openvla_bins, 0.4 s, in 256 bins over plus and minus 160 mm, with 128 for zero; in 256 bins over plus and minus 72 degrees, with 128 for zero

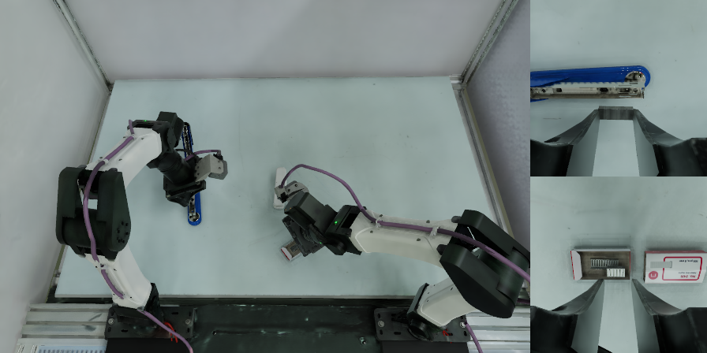R 98 155 965, -26 8 96, 82 -50 26, 29. L -201 50 1014, 36 52 78, 12 80 -59, 34. Camera 961, -4 -51 -86

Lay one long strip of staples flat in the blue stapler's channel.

123 133 136 128 128 128 86 128 127 128 128 128 128 86
